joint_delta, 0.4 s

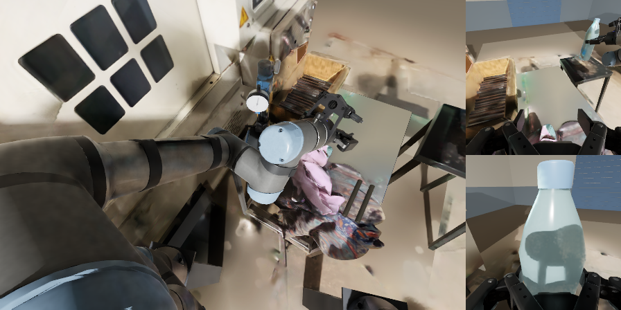R joints -122 -144 -84 24 120 -12, 731 -756 140, 94 1 -34, 1 -100 0, 81. L joints -118 -102 -124 11 81 6, 475 -151 238, 63 -52 -57, -64 -77 0, 87. Camera 64 11 748, 46 20 -86, 21 -97 -11

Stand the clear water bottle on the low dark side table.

R500476503521500500471 L500500500500500500501
